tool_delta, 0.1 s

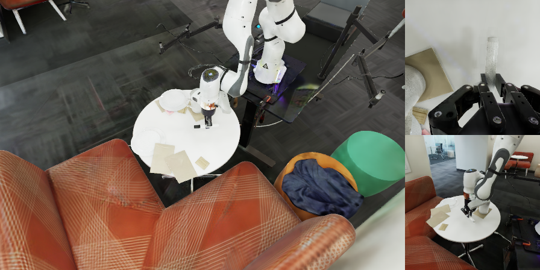R 20 967 720, -3 100 -1, 11 -1 -99, 17. Camera 1027, -1 83 56, 100 1 0

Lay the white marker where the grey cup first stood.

R466504497501503514483
